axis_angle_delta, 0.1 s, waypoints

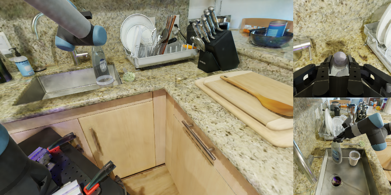R 619 405 339, 66 44 -61, 56 -83 0, 28. Camera 64 -405 509, 66 52 -54, 59 -81 -6

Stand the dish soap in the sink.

position: -1.7 -0.7 -4.7; rotation: 0.15 0.85 -0.50 0.9; gripper: 0.0
